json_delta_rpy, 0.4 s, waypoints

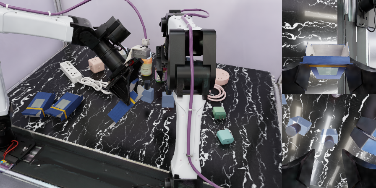R 417 -129 142, 39 16 -91, 39 -92 0, 55. L 214 -70 180, -14 -78 -61, -95 -7 30, 62. Camera -305 -324 651, 72 31 -63, 40 -92 0

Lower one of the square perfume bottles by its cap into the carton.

{"right": {"position": {"x": -0.2, "y": -0.3, "z": -0.5}, "rotation": {"roll": -0.2, "pitch": -0.1, "yaw": -0.2}}, "left": {"position": {"x": -13.7, "y": -44.0, "z": -20.0}, "rotation": {"roll": -7.0, "pitch": -10.2, "yaw": -20.2}, "grip": 0.66}}
